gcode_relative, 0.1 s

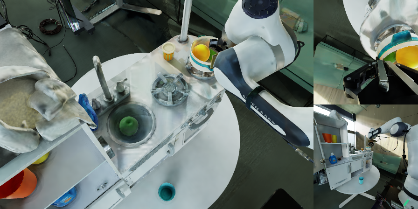R 700 -258 538, 26 -33 -91, 78 63 -1, 5. Camera 442 263 1177, 35 -29 -89, -64 -77 0

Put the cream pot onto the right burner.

G91 G1 X0.1 Y0.1 Z-2.3 A0.0 B0.0 C0.0 S0.0
